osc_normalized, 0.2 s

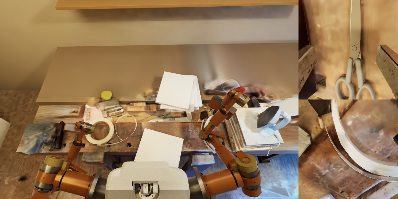R 431 -460 234, 1 1 -100, -72 -70 -1, 84. L 361 533 127, 19 46 -87, 1 -89 -46, 48. Camera -88 -22 1299, 52 2 -85, 0 -100 -2

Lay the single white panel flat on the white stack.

[0.000, 0.000, 0.000, 0.000, 0.000, 0.000, -1.00, 0.057, -0.159, 0.109, 0.231, -0.206, -0.097, -0.14]
